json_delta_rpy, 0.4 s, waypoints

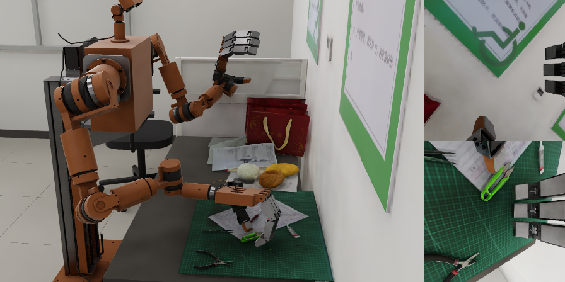R 505 -334 25, -7 -6 -100, -46 89 -2, 48, tips -134 -51 133, -147 -106 131, -125 -135 129, -102 -160 116. L 460 401 409, 93 2 -38, 38 -2 92, 121, tips -131 38 143, -217 178 106, -191 209 105, -162 233 93. Camera 517 -1776 866, -10 93 -34, 99 10 0

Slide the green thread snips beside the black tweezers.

{"right": {"position": {"x": 0.4, "y": -1.2, "z": -7.0}, "rotation": {"roll": 0.0, "pitch": 0.1, "yaw": -0.3}, "thumb": {"thumb_x": -0.1, "thumb_y": -0.5, "thumb_z": -0.4}, "index": {"index_x": -0.1, "index_y": -0.1, "index_z": -0.1}, "middle": {"middle_x": 0.3, "middle_y": 0.2, "middle_z": -0.1}, "ring": {"ring_x": -0.2, "ring_y": -0.1, "ring_z": -0.1}}, "left": {"position": {"x": 0.5, "y": 2.8, "z": 0.5}, "rotation": {"roll": 0.2, "pitch": 0.0, "yaw": 0.1}, "thumb": {"thumb_x": -0.5, "thumb_y": -0.5, "thumb_z": 0.1}, "index": {"index_x": 0.8, "index_y": -0.6, "index_z": 0.7}, "middle": {"middle_x": 0.7, "middle_y": -0.5, "middle_z": 0.7}, "ring": {"ring_x": 0.3, "ring_y": -0.3, "ring_z": 0.4}}}
